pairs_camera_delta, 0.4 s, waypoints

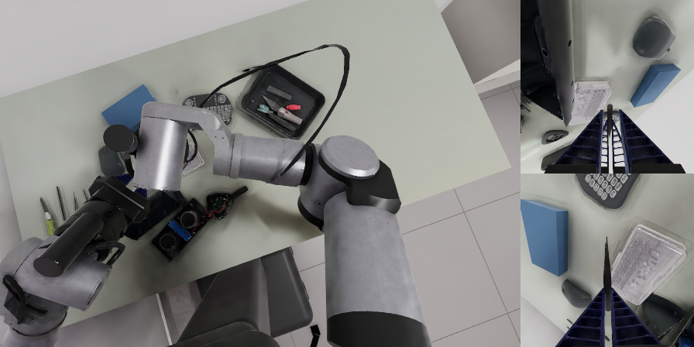R -248 -49 632, -34 -9 94, 72 62 32, 9. L -292 12 611, -4 -44 90, -72 -61 -33, 23. Camera 702, 0 -11 -99

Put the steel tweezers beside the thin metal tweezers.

R: position x=+0 y=+1 z=-1 rotation rx=-0.1 ry=-0.1 rz=-0.2 grip=-9 | L: position x=+13 y=-23 z=+18 rotation rx=+0.1 ry=+0.0 rz=+0.2 grip=+1
